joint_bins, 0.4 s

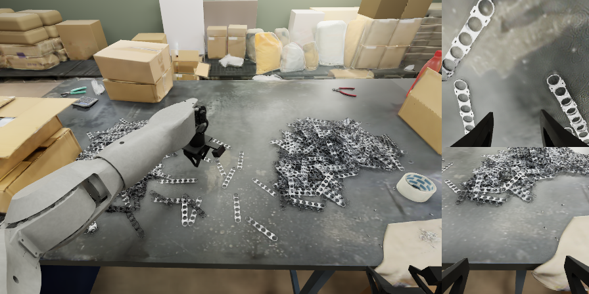R joints 45 -4 -17 146 -12 -33 7, 344 -309 122, 93 -1 -37, -1 -100 2, 89. L joints 68 25 -70 -57 -22 -1 86, 755 148 66, 1 -1 -100, -87 50 -1, 43. Torso joints -236. Base. Camera 155 59 637, 77 1 -64, 0 -100 -1

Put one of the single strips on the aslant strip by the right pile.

128 128 128 128 128 128 128 252 128 128 128 128 128 128 128 123 128 144 128 128
